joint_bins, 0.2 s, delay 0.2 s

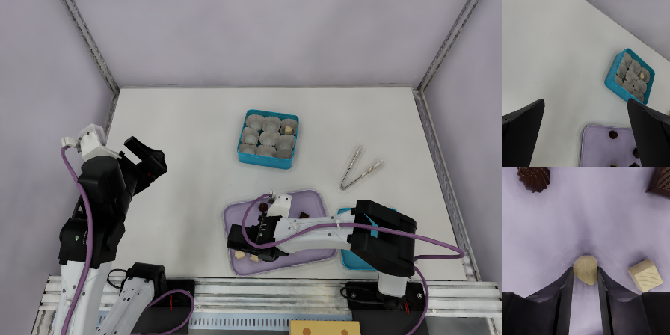R joints 75 108 64 -46 37 87, 151 -9 26, 59 -12 -80, -21 -98 -1, 24. L joints -7 37 58 -43 -12 -34, 231 290 311, 92 10 -37, 27 -85 46, 86. Camera -160 18 965, 50 3 -86, 2 -100 -3

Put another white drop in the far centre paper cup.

126 121 136 116 128 124 42 128 128 128 128 128 128 255
